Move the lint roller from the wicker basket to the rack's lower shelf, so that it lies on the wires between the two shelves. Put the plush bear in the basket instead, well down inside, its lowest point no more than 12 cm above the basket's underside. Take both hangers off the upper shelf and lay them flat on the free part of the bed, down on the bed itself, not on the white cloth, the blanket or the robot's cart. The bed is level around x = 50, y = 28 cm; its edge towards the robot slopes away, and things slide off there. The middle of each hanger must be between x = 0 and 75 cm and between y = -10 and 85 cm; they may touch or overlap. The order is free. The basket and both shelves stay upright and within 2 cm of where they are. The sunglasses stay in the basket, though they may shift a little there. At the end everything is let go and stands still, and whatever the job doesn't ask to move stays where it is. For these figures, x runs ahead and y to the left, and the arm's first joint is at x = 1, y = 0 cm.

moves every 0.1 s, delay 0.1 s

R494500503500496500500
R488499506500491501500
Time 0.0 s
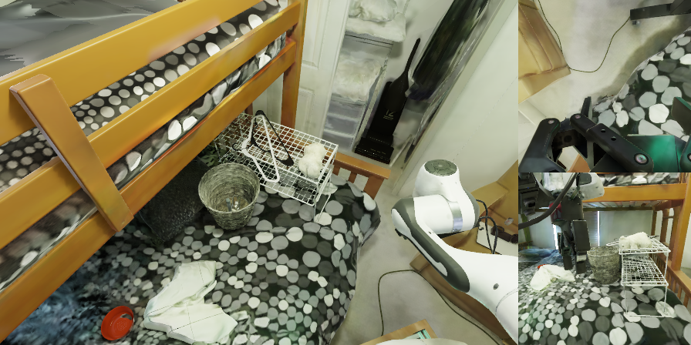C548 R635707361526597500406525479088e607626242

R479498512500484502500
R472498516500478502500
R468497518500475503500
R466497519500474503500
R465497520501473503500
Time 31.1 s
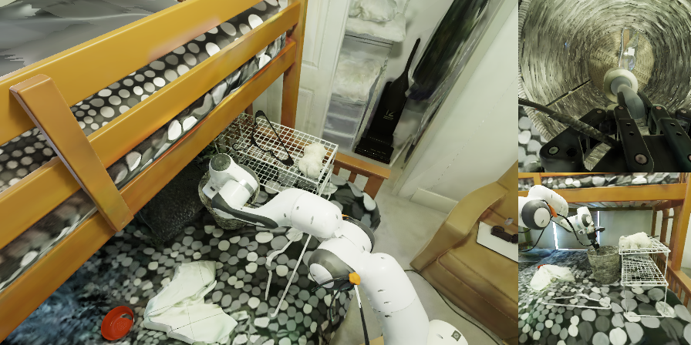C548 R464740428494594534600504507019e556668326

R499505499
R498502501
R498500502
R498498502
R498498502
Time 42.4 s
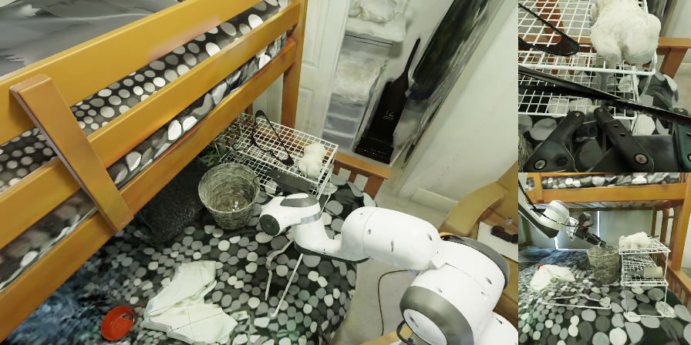C548 R541709417537551578590501457057e589625287

R512469542475499507506
R511471547475498507513
R508473549474498507508
R506475552474497507513
R505477553473498507506
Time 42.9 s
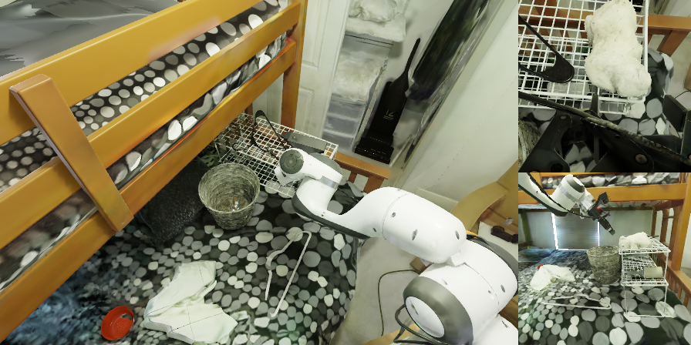C548 R549693428529575559591498458073e591625290

R503479552473497507512
R500481551474497507506
R496487545478497506508
R492493539482497505500
R488502528487497503500
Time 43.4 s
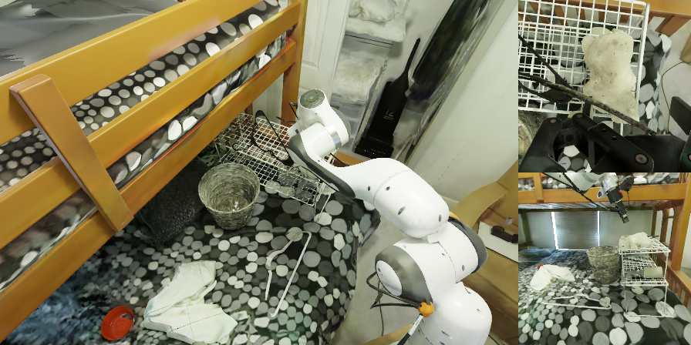C548 R556681442521590537591495460087e587632305

R485507519491497502500
R484510511493497502500
R485510506494497502500
R487509503494498502500
R489508502495498502500
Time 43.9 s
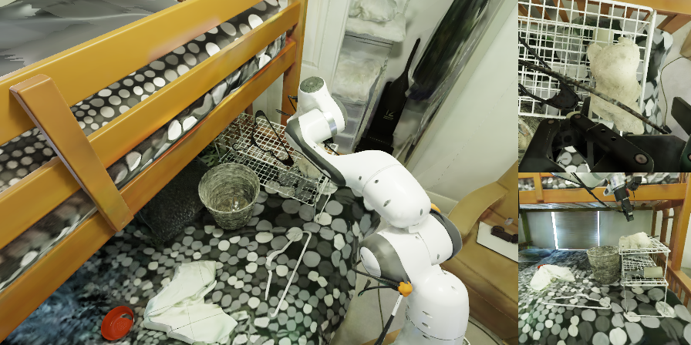C548 R555681447520593532592494461088e583638315

R491506504497498502500
R494501505
R496495504
R498492502
R499492500
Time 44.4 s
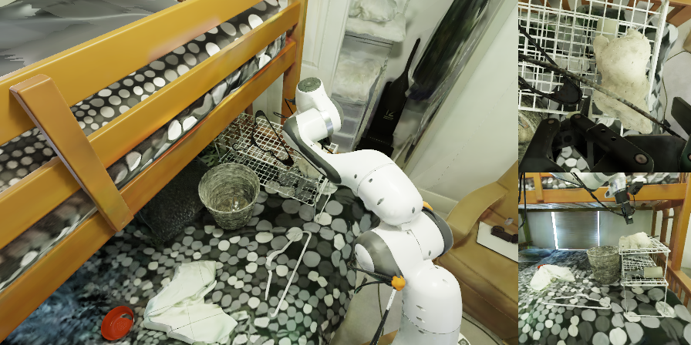C548 R553684448518594528593493463088e582641318

R500495499
hold
R501501498
R501501498
R501501498
R501501498
R501501498
R501501498
R501501498
hold
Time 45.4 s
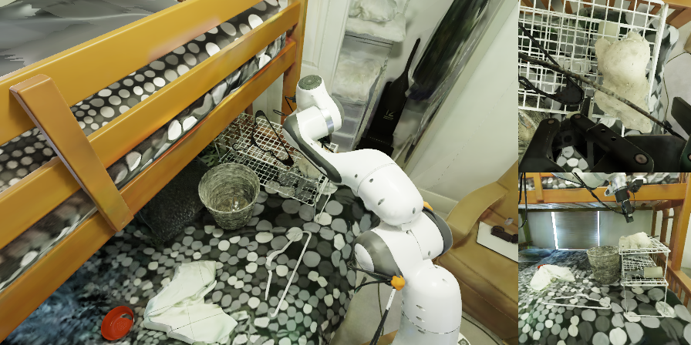C548 R552682448517594529593494463088e582641318

hold
hold
hold
hold
hold
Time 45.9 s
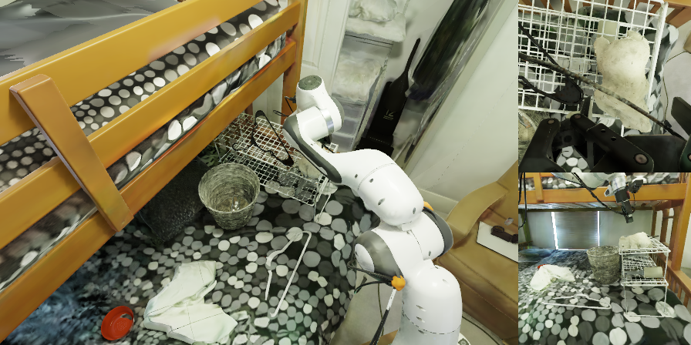C548 R553683448518594529593494463088e582641318

hold
hold
hold
R499501502
R499500502
hold
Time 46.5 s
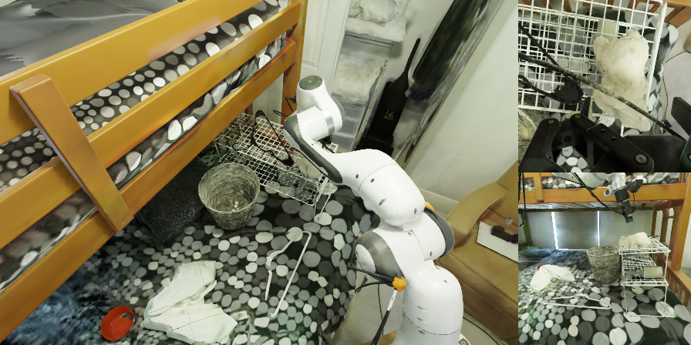C548 R553683447517594529593494463088e582641318

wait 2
R502511505500500499500
R505522509500499498500
R508532512500499497500
R510538514500499497500
R511537515500499497500
